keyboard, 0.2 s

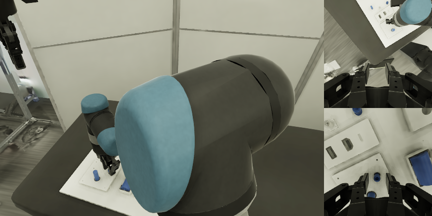R -192 656 519, 0 100 0, 71 0 -70, 32. L -365 236 523, -1 100 -1, 63 0 -78, 30. Camera 700, 0 60 80, 100 0 0

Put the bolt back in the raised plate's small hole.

R> x32
